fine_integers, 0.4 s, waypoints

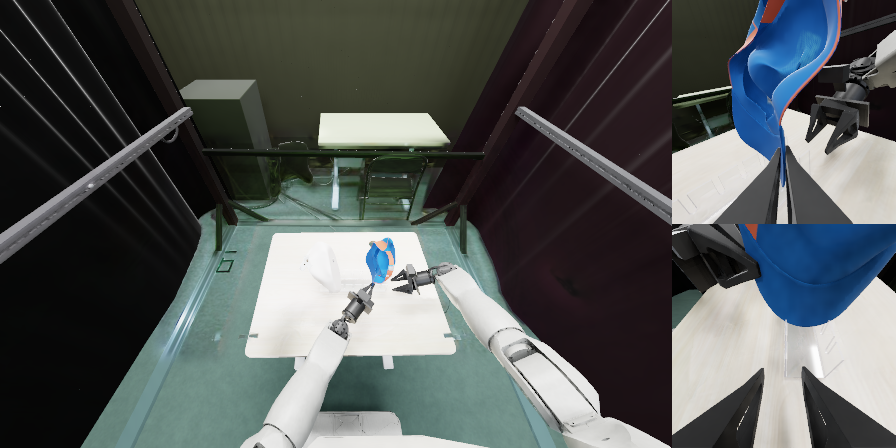R 577 -194 74, 0 89 -46, 100 1 0, 39. L 545 -89 132, 77 -64 3, -63 -77 -12, 5. Base. Camera 158 59 913, 68 -1 -74, -1 -100 0
57731,-19412,7396,-15452,-15577,-9455,3946,54488,-8866,13202,17847,-7700,19265,519,0,0,0

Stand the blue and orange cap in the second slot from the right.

57719,-19392,7396,-15450,-15576,-9450,4048,54390,-8689,12019,17884,-7730,19218,0,-1,-2,-1
